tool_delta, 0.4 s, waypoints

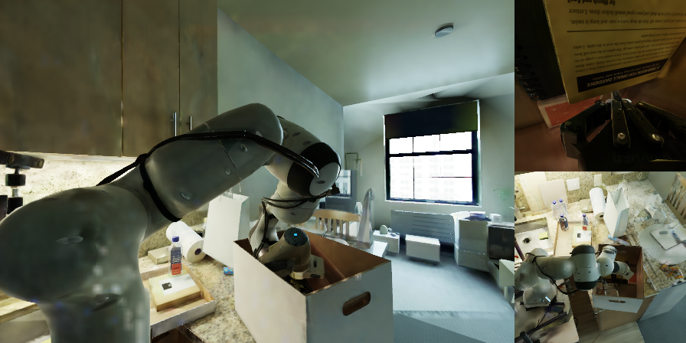R 160 462 816, 13 80 58, -55 -43 72, 0. Camera 498, 0 -1 100, 100 1 0

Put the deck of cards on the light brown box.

R491492515498498498500
